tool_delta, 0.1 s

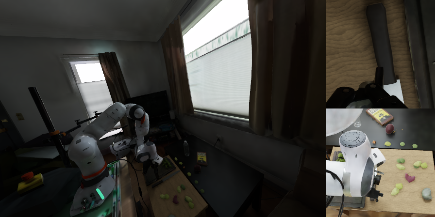R -202 792 699, 0 100 -2, -23 1 97, 60. Camera 885, -4 22 97, 98 18 0

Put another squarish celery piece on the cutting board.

R479423500497500508499
